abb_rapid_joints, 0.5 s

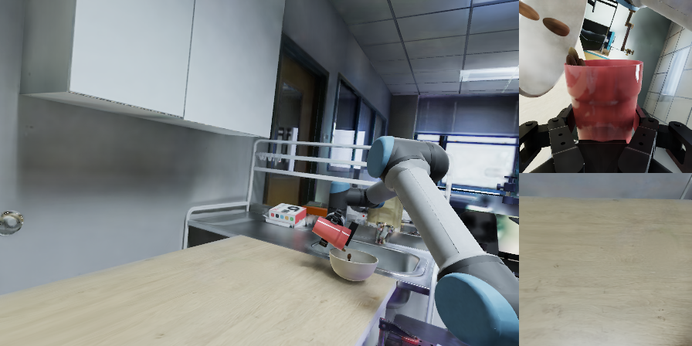R joints -229 -37 60 -22 -62 70, 500 -200 136, -23 97 2, -32 -9 94, 60. Camera 192 743 347, 53 -84 -5, -84 -54 10
MoveAbsJ [-229.2,-37.2,60.5,-22.1,-62.4,70.5], vmax, fine, tool0;
g_MoveTo 60.4;

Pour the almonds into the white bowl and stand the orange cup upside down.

MoveAbsJ [-231.0,-39.9,63.8,-22.3,-64.7,47.9], vmax, fine, tool0;
g_MoveTo 20.3;
